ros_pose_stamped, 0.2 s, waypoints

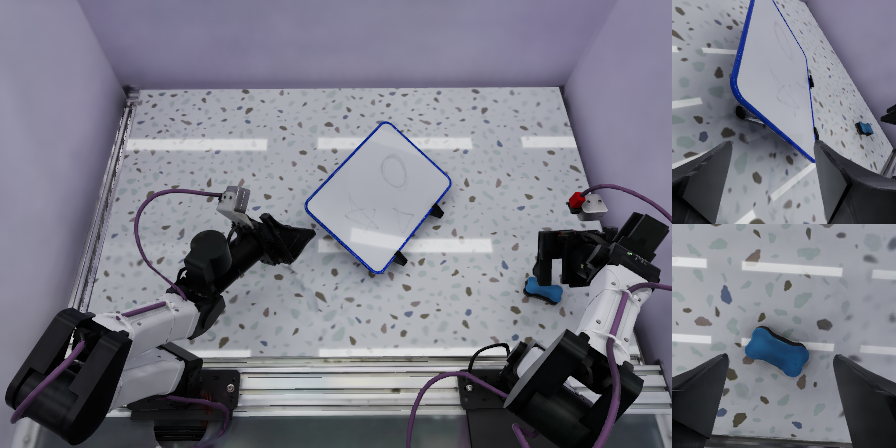R 209 -403 95, 62 5 -78, 8 -100 -1, 88. L 265 99 142, 75 -65 -12, -45 -63 64, 67. Camera -185 28 969, 49 0 -87, 0 -100 0
right_pose: {position: {x: 0.2094, y: -0.4034, z: 0.0952}, orientation: {x: -0.943, y: -0.034, z: -0.330, w: 0.016}}
right_gripper: {position: 0.0878}
left_pose: {position: {x: 0.2655, y: 0.0986, z: 0.1420}, orientation: {x: 0.748, y: -0.007, z: 0.505, w: 0.431}}
left_gripper: {position: 0.0670}

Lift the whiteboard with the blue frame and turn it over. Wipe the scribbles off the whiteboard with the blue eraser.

right_pose: {position: {x: 0.2105, y: -0.4023, z: 0.0967}, orientation: {x: -0.940, y: -0.040, z: -0.337, w: 0.015}}
left_pose: {position: {x: 0.2666, y: 0.0967, z: 0.1508}, orientation: {x: 0.738, y: -0.010, z: 0.515, w: 0.436}}
left_gripper: {position: 0.0658}
